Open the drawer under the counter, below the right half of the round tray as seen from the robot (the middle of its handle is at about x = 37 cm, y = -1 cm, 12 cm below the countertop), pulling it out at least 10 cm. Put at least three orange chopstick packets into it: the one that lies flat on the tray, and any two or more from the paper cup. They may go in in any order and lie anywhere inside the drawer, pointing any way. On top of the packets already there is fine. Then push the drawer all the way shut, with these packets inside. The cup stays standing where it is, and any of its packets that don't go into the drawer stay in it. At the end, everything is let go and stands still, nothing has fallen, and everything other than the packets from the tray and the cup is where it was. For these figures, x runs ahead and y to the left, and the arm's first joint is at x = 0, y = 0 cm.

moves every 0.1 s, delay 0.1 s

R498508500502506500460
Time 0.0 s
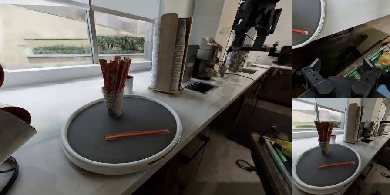C524 R575503341500600500592500538085

R495516499504513501460
R491529498507523501460
R488540497510532501490
R486548497512539501467
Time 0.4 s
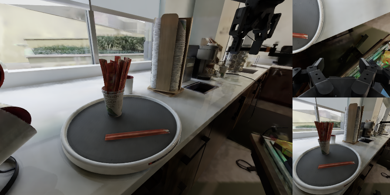C524 R573506341499600503596500529065

R484554496513543502482
R484557496514545502495
R483560495514546502495
R484563494515547503500
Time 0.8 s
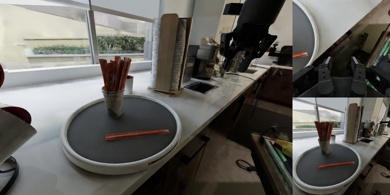C524 R569519341501599515600500490040

R485567494516547504500
R487573492517547505500
R489580491518546506500
R494589488519542508500
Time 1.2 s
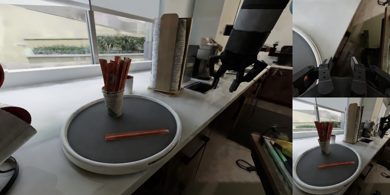C524 R565535340506596527588507453040

R498596486521539509500
R504601483521531511500
R510603481522524512500
R515604481521516513500
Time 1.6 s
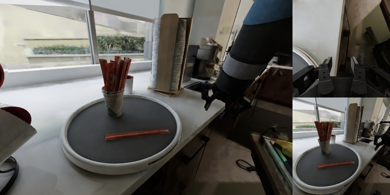C524 R564555338509591539571522433040

R519604480521510512500
R515601487517505510500
R511597493514503508500
R506582500509501505500
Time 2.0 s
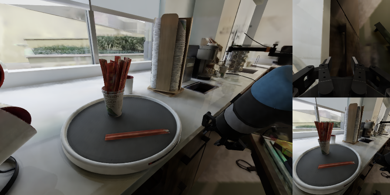C524 R566580334505584554560540431040

R501568505506500503500
R501546504503500501500
R501529503
R502516501
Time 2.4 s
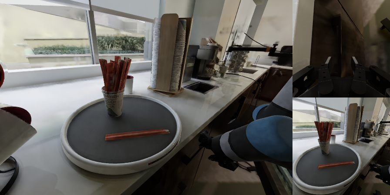C524 R566598335502581559558547433040

R503509500
R503505500
R503502500
R502501500
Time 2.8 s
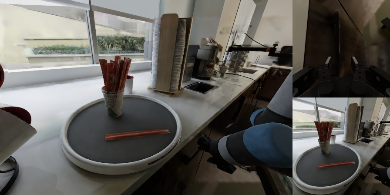C524 R566600335502581559558547434040

hold
hold
hold
hold
hold
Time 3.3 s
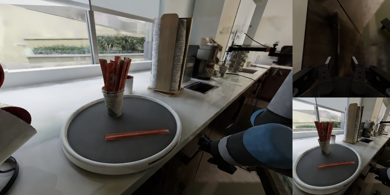C524 R566600335503581559558547433040

hold
R496504504
R493510507
R490517511
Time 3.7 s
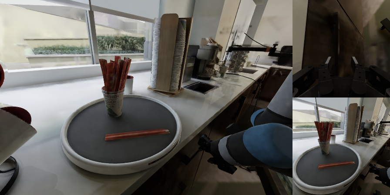C524 R566600335503581559558547433040

R487523514
R487526514
R488527513
R490525510
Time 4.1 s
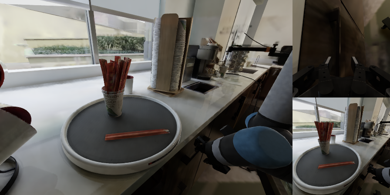C524 R564605338503581559558547433040

R493523507
R496518504
R498515501
R500510498
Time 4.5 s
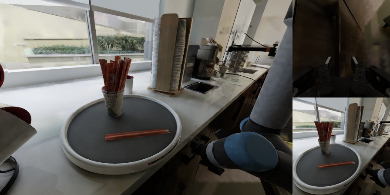C524 R563610340503581559558547433040

R502507496
R504505494
R506503492
R510502487500500499500
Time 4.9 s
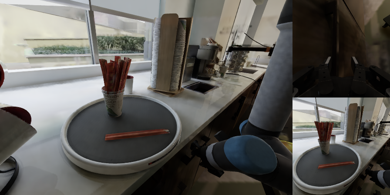C524 R563612339503581559558547433040

R513502483499501498500
R519501477499501497500
R523501472499501496500
R529501465498501495500
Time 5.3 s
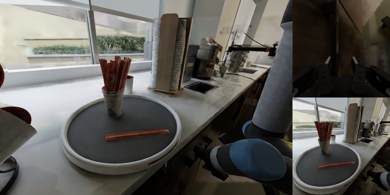C524 R566612335505581559558546433040

R534501459498501495500
R538500454498501494500
R542500451498501494500
R543500449498501493500
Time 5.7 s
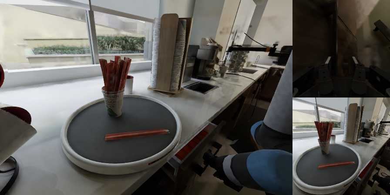C524 R574612326509581558560542432040

R544500449498502493500
R542500452498502494500
R540500454498502494500
R534500460499501495500
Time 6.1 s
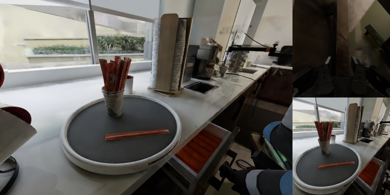C524 R584611314514581556561538430040

R530500466499501495500
R522500474499500497500
R517500481
R511500487
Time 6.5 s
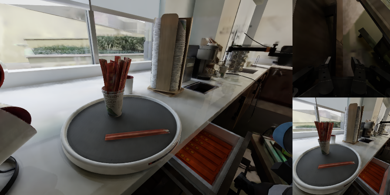C524 R591611306517581556562535429040

R507500492
R504500495
R502501497
R501501498
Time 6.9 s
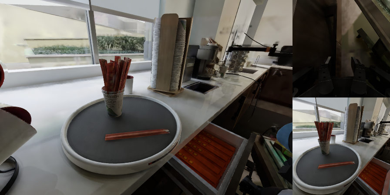C524 R593611305518581555562535430040

hold
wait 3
R499496498500501499500
R498492497
R496476490498501497500
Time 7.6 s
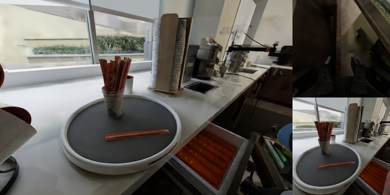C524 R593611304518581555562534429040

R494460484496500496500
R491437484490499495500
R488417486484499494500
R482404495479499495500
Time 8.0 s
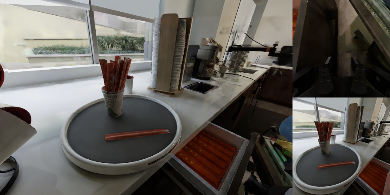C524 R592603301521583552563529428040

R476396503474500496500
R457403511475503500500
R440413516477506504500
R421430519482511508500
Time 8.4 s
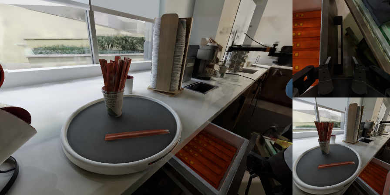C524 R584578301525591532563510423040

R407444521486514511500
R397455522489516512500
R392462523491517513500
R389465523491518513500
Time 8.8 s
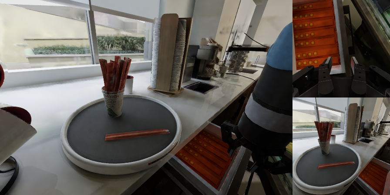C524 R562566305519596518553505415040

R388467523492519513500
R388468523492519512500
R388468523492519512500
R389470527492518512500
